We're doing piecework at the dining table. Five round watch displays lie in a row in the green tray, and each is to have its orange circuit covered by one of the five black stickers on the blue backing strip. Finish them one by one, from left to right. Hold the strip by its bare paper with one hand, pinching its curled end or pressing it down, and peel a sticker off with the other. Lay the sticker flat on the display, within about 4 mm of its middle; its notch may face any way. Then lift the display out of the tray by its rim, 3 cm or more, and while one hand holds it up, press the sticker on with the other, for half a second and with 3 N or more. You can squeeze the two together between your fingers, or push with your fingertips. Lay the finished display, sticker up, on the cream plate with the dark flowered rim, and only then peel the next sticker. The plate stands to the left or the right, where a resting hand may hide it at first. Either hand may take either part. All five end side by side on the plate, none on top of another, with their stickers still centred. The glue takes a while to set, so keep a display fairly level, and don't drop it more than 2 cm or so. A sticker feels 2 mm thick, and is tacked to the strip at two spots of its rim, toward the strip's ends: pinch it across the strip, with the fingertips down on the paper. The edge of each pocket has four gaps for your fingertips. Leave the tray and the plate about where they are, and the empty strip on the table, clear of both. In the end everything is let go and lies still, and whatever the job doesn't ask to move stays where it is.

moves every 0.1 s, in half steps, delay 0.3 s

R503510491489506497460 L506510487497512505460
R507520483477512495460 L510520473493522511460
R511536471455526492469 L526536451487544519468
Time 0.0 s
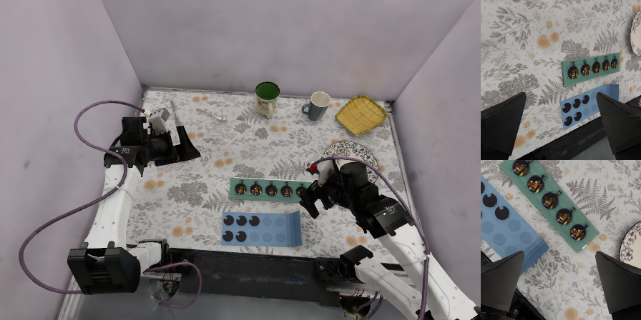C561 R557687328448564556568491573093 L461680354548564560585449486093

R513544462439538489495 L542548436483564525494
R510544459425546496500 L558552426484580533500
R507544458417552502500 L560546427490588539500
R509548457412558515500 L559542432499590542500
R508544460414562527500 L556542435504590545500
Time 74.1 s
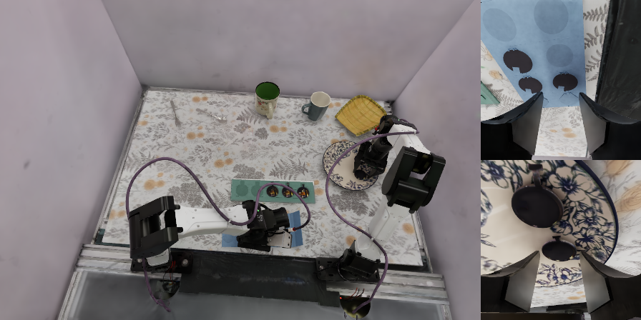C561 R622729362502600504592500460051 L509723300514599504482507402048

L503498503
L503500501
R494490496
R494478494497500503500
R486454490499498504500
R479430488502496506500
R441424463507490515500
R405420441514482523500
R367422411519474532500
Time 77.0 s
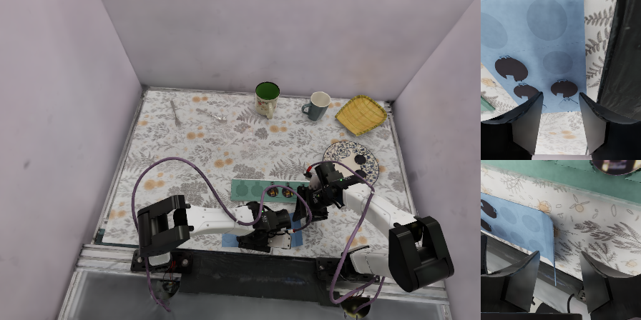C561 R556725315457590504590543506051 L509727300509600503481505402048

R489492493500500506500
R492494496
R496494499
R499496503
hold
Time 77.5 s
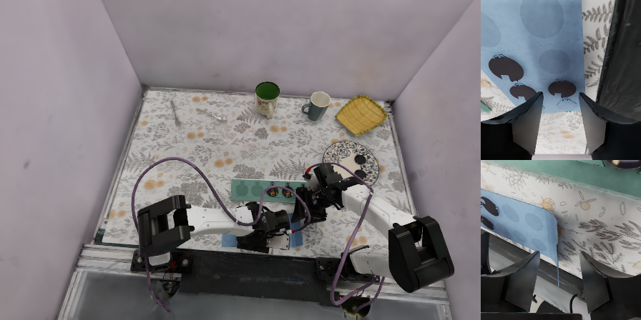C561 R555725314455589502589545505051 L507728300508600502481504402048

hold
hold
R503500501500498500494 L500500500501500502500
R503500501500498500494 L498504501
R502500499500500500489 L496508499499500504500
R500500500499498498489 L496512499498500507500
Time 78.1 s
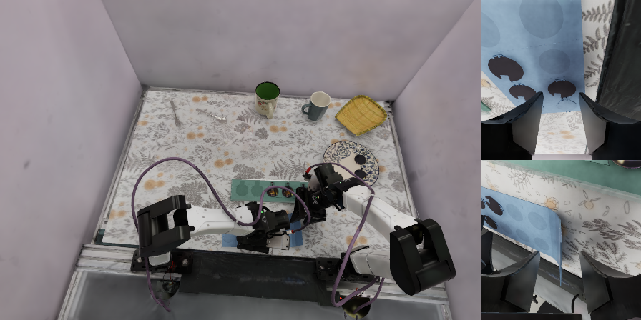C561 R554725314453588503588546505050 L507728300508600502481504402048

R500500500499498498489 L494514500499500509500
R502500499499500498489 L493518498499500509500
R503500501500500500489 L494514500498500507500
R502500499500500500489 L496510499498500507500
R500500500499500498489 L497508499
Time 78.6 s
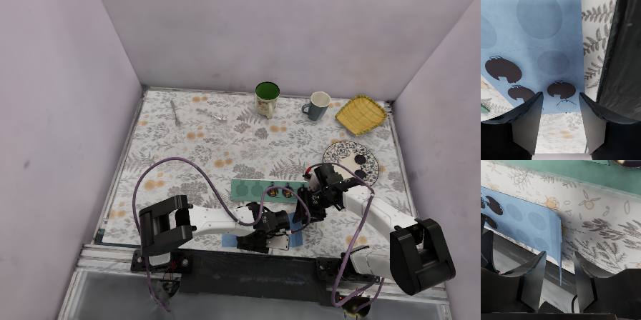C561 R554725314453588503588547505033 L507729300506600502481503402048

R500500500499498498489 L497506499
R500500500499500498490
R501500502500500500492
R501500502500500500494
R501500502500500500495
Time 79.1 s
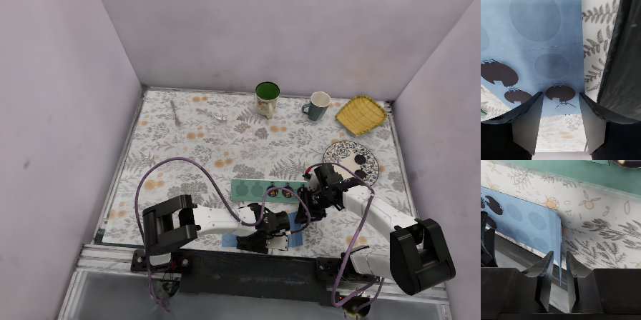C561 R554725314453588503588547506014 L506731299504600501481502402048

hold
hold
hold
hold
hold
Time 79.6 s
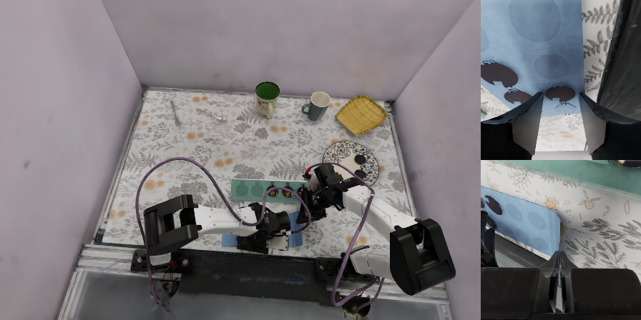C561 R554725314453588503588547506001 L506731299503600501481502402048

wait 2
L503500501501500497478
L503498501501500497478
L501498502501500497484
L501498504502500499492
L501498504502500499492
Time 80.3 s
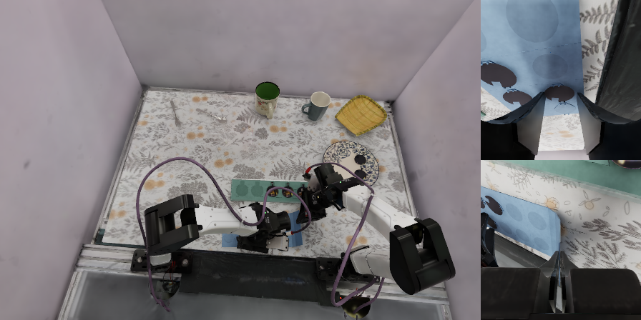C561 R554725314453588503588546506001 L506731299503600500481501402036

L501498504501500497492
L501494502
L501490502
L499478503500500494490
L499466503500500487490
L498454501498500475490
L497444499494500464490
L493446498492502458490
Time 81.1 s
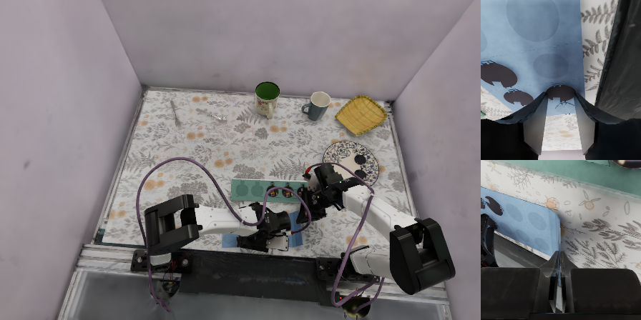C561 R554725314453588503588546506001 L506730299503600500481501402036

L487452500492502458490
L483468499494502468490
L486480496494502477490
L496490493495504485490
L498498494495504491490
